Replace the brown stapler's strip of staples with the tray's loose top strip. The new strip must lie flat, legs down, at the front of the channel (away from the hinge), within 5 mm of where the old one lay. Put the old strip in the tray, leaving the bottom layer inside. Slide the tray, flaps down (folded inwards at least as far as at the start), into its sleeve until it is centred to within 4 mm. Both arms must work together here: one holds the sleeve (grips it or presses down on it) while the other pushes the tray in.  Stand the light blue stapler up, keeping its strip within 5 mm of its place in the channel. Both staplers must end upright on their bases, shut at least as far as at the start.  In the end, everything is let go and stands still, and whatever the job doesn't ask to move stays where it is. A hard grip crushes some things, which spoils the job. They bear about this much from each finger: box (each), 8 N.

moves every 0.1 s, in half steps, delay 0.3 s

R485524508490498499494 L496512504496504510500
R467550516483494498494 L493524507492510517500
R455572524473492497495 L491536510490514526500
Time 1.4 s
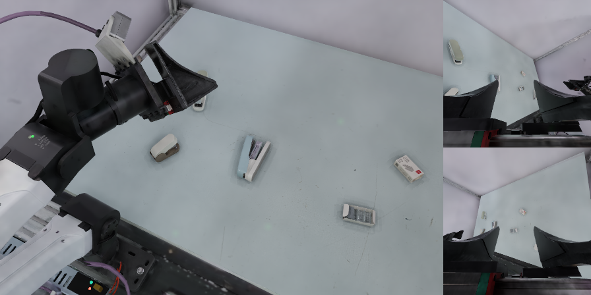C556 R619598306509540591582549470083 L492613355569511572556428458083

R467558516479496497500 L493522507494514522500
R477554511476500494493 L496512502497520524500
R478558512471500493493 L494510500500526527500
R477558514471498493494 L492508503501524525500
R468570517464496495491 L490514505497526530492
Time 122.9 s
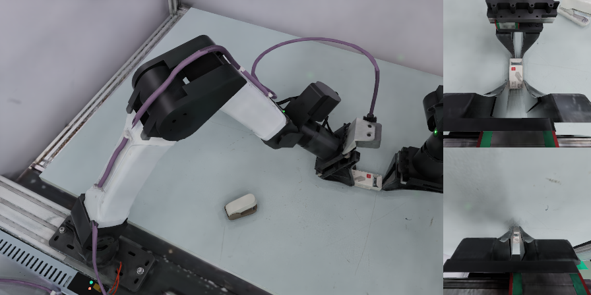C556 R589676343499600499473499404011 L573674349586545476473500404031

R478502518
R482502516
R487502515
R491504513
R491504513
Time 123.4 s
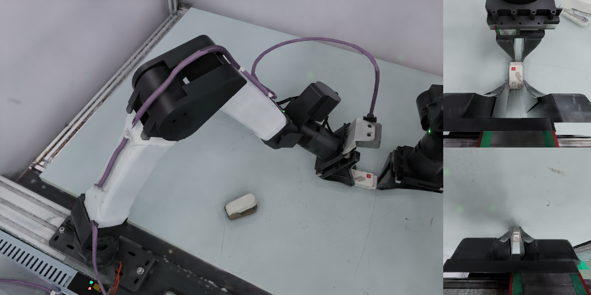C556 R587676344499600499473499404011 L573674349586545476473500404031

R491504513
R491504513
R492506509
R494510503
R498514496
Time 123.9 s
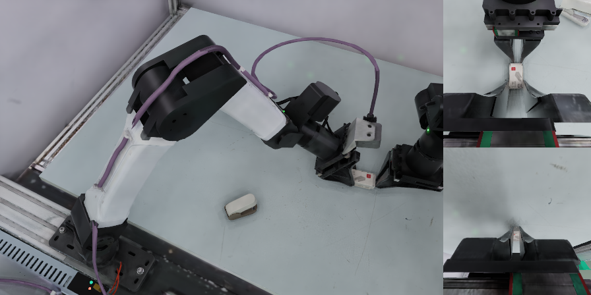C556 R586675345500600500472500404011 L573674349586545476473500404031

R498512496
R498512496
R500512497
R500510497
R500510497
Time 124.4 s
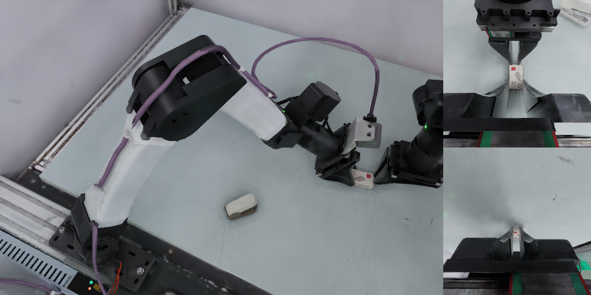C556 R585675346500600500472500404011 L573674349586545476473499404031

R498510496
R498510496
R501500496
R501490496
R510476492
R519462490
R529442489497500500513 L500498500500500500509
R535426488500498500513 L500498500500500500509
R542412486501498499527 L500498500500500500518
R544406481501498499518 L500498500500500500512
R533420481503496500513 L500500500500500500509
R521432486504496498500
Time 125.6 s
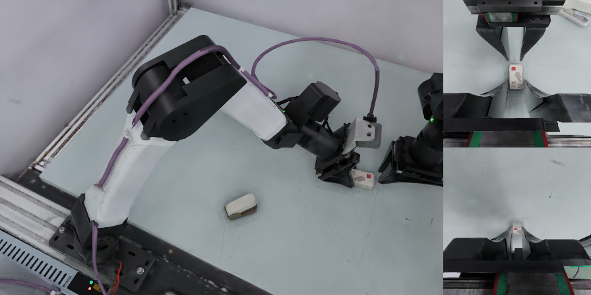C556 R587671346499600498471498404025 L573674349586545476473499404040

R512446487506496500500 L500484500
R508452491507496498500 L499472499
R510452495510496498500 L496452502
R510452498510496498500 L497434503
R510454498510498498500 L499430504
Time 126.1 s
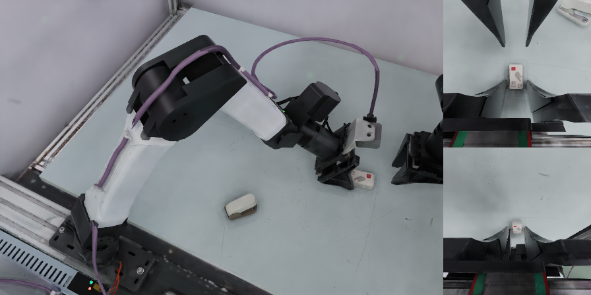C556 R591666344499600495470495405040 L573675349585546475473499404050

R508466500507498498500 L502426504504500493500
R506484500 L503432506504500493500
L505438507504500493500
R500510500 L505442507503500494500
R500510500 L505442510504500493500
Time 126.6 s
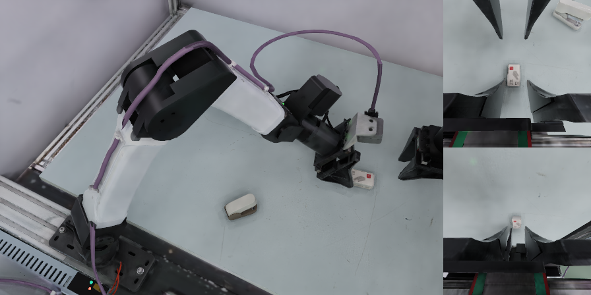C556 R592659344499600499472499404040 L571670348584547475473497404050

R500510500 L505440510504500493500
R500510500 L508436512505500491500
R500510500 L509436514505500491500
R500508500 L511440515505500488500
R500510500 L509448514505500491500
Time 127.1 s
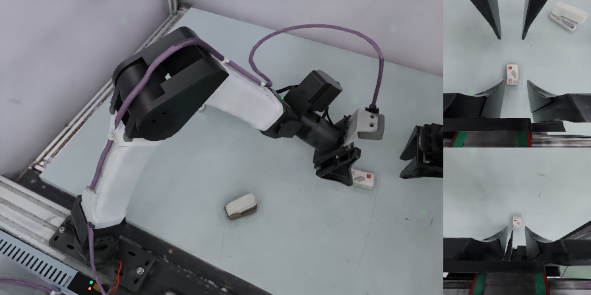C556 R592659344500600500472500404040 L570667347584548474473496404050

R500508500 L509454514505500491500
R500508500 L509456514505500491500
R500508500 L512454514505500488500
R500508500 L512452514505500488500
R500508500 L512456514505500488500
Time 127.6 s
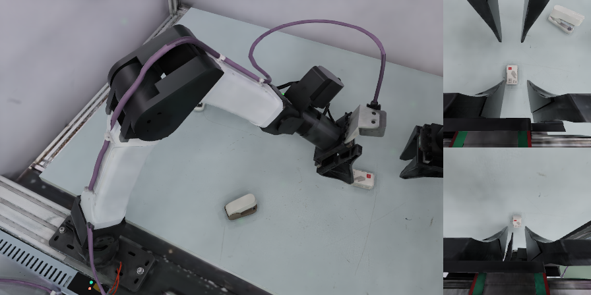C556 R592659344500600500472500404040 L570665347584549474473496404050

R500508500 L509466511505500491500
R500504500 L503484506
hold
L499508499
L499508499
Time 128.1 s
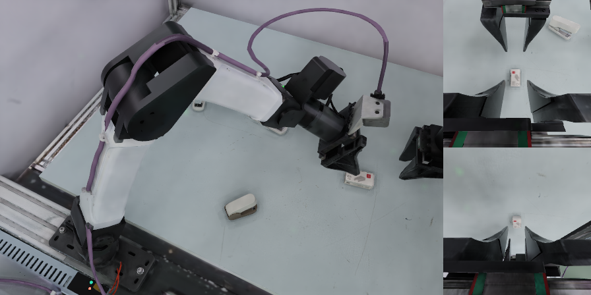C556 R592659344499600499472499404040 L572659349586545476473500404050

L499508499
L499508499
L499508499
L499508499
L499508499
L499508499
L499508499
L499508499
L499508499
L499508499
L499508499
L499508499
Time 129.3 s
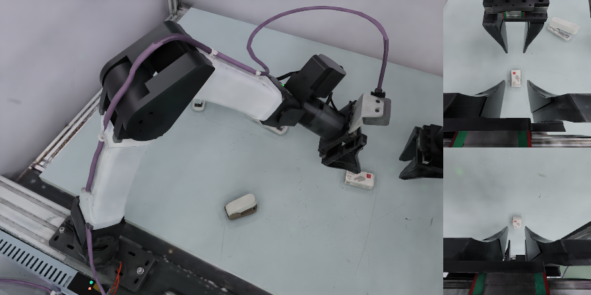C556 R592660344500600499472499404040 L572658349586545476473500404050

L499508499
L499508499
L499508499
L499508499
L499508499
L499508499
L499508499
L499506499
L499504499
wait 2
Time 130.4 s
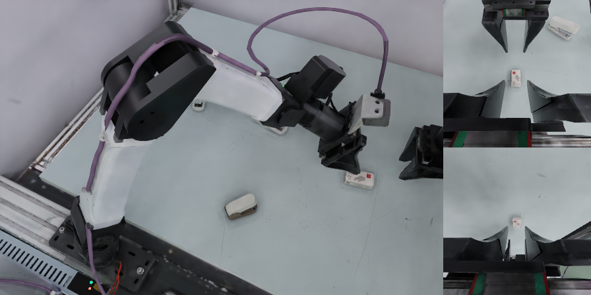C556 R592660344500600499472499404040 L572659349586545476473500404050

done
